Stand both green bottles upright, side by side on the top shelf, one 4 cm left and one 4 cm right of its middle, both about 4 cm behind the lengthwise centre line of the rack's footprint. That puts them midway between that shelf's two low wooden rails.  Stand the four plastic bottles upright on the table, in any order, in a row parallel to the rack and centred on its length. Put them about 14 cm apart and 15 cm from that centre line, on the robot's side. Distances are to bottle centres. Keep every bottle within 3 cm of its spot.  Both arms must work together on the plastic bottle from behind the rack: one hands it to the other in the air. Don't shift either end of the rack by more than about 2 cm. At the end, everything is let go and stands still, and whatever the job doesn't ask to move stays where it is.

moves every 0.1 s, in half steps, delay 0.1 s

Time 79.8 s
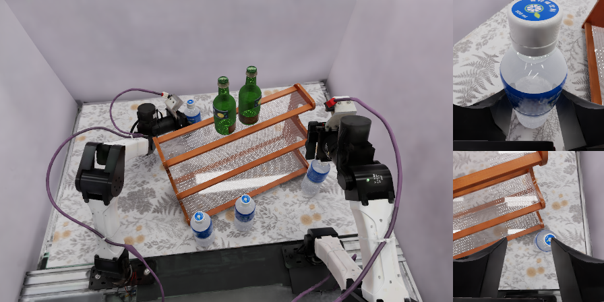C557 R561657361492550586600500509060 L467705419580519557559485421053

L502400504533506495490
L504434502524504496490
L504474502514502499490
L502506502
L500520504
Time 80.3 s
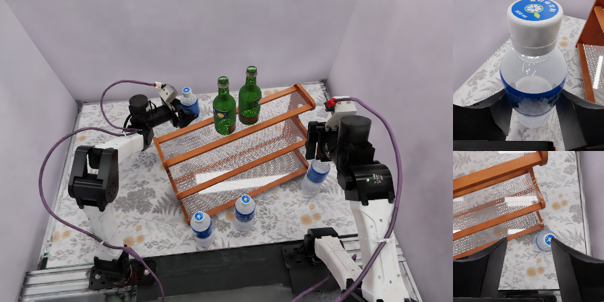C557 R561657361492550586600500509060 L467689419583507556556497417053

L500520504
L500520504
L498492496
L495464487498500500490
L494436479
L495408471
L493384467
L494400475
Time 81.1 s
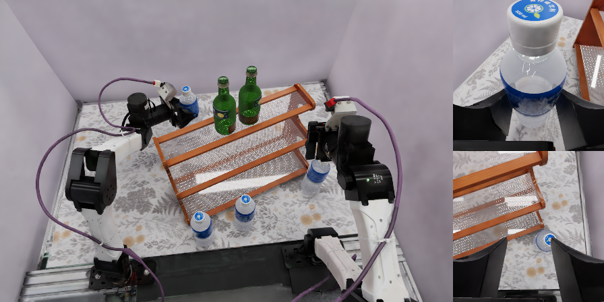C557 R561657361492550586600500509060 L467686418583509556556495417053

R490494495500494500500 L495404473
R481488490500488500500 L497418470
R471480483500484500500 L498424464488500501490
R475480484502486500500 L497442470490500501490
R470476481502482500500 L499430466492500501490
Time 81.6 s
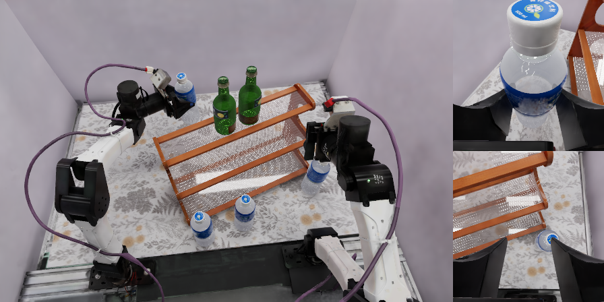C557 R559655360489550586599500513060 L466667414583506556556499417053

R464478476502478500500 L502422462494500501490
R455472471502474500500 L502416456492498501490
R464476476502478500500 L504432462494498501490
R466478475500478498500 L504428458494496499490
R466478473500476498500 L506430456494496501490
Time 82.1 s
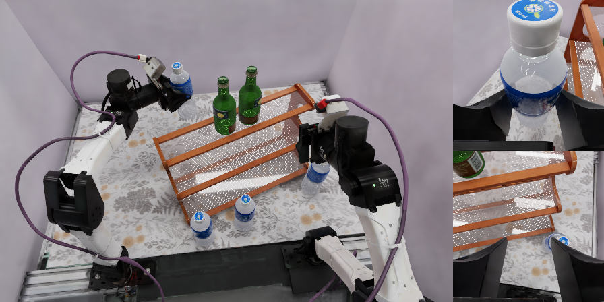C557 R552651357478548585597500525060 L466653409583506556556499417053

R457472468500470498500 L511426453492496501490
R464478476500476498500 L510444461492496501490
R464482476500476498500 L513440451492496499490
R462484476498474498500 L513442445492496501490
R457478472500470498500 L516440439490496501490
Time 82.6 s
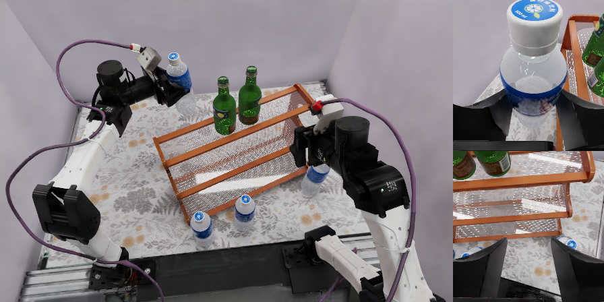C557 R546647353468546583593500536060 L467641403583505556556500417053

R468480479500478498500 L513452451492496501490
R468482477500476498500 L516458439492496499490
R466482475500476498500 L517466431492496499490
R457476472500470498500 L522472422490496501490
R466482477500476498500 L520484440490498501490
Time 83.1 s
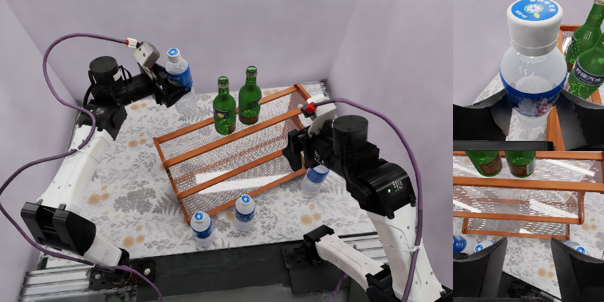C557 R540643349456545578587500549060 L469630393582505557557501418053

R468482477500476498500 L520494436488498501490
R466484477500476498500 L522506436488498501490
R459478470500470498500 L525516428486496503490
R466482477500476498500 L522524444484498502490
R468482477500476498500 L522530442484500502490
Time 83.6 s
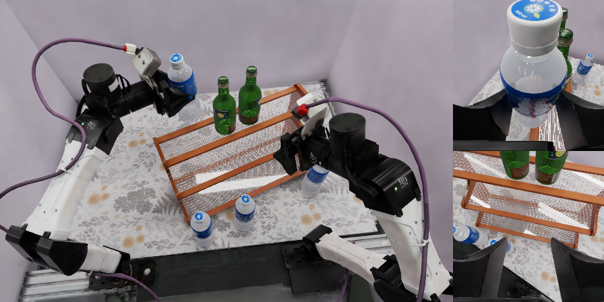C557 R532639345444544570578500562060 L474622379584503555555503416053

R466482475500476498500 L521536446484498502490
R457476468502470500500 L528548438482498504490
R466482475502476500500 L525548454482498504490
R468482475502476500500 L523546448484500502490
R466480473502476500500 L521548450486498503490
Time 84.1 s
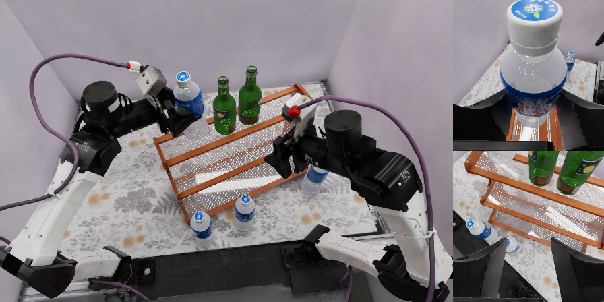C557 R525634340433543560567501574060 L480621362587504550550503413053

R457472468502470500500 L526558440484500502490
R464480474502476498500 L524550456486500503490
R466482475500476498500 L524554456486502503490
R465484470500474498500 L522560460486500503490
R459474464502470500500 L527574452485500505490
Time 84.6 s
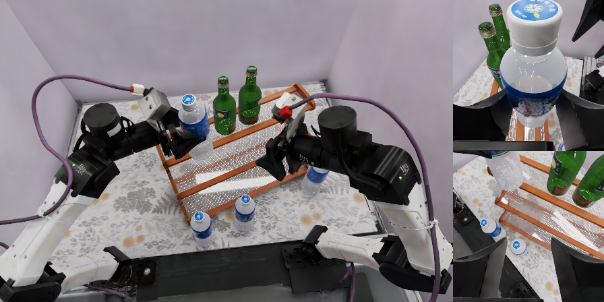C557 R518630336425542551556501583060 L483625348589504545545502411053

R469480471502476500500 L526562464488500503490
R469482471502476500500 L523558466490500501490
R467482469502476500500 L519560470492498499490
R459478466502472500500 L522572464494500499490
R469480469504476500500 L523560472494500499490
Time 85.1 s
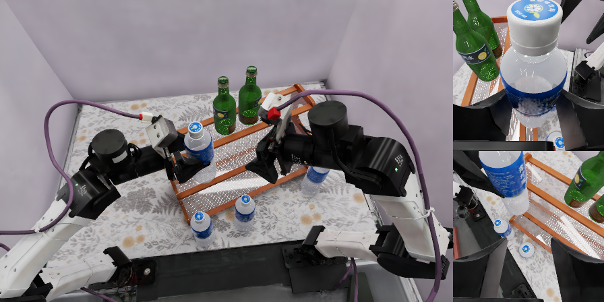C557 R510627331418541540544501590060 L486635336591508541541501409053

R472482473502480500500 L522550480494500499490
R476484474502480500500 L521538492496498498490
R474480473502480502500 L519538492
R476486478502482500500 L519540490496498498490
R482492480502486500500 L518534496
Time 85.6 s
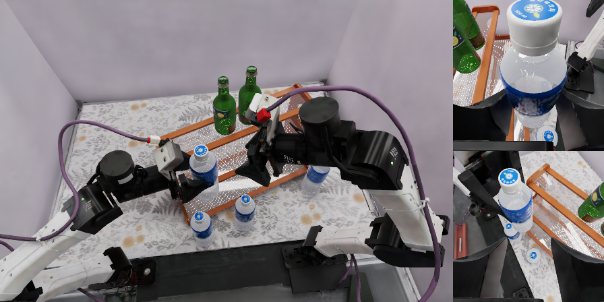C557 R505623327414540531534501594060 L488642329592509537537500407053

R486492483502486500500 L516526500496498496490
R488490483502488500500 L516524504496496496490
R487488485504488500500 L516524502
R485490485502488500500 L516524500496498498490
R487494485502488500500 L516524500
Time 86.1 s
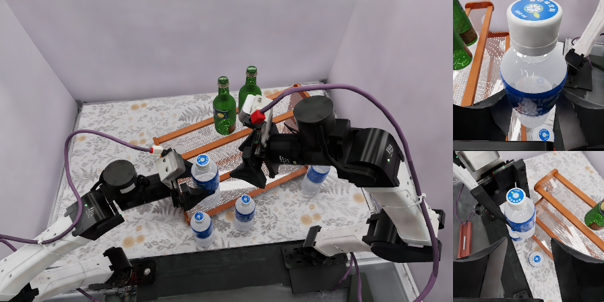C557 R502622325412539526528501596060 L489646326593509536536501407053

R489492487502490500500 L516524502
R491494487502490500500 L516520504
R495492489502492500500 L515516508
R499496494502494500500 L513512511496496498490
R499496494 L513512513496496498490
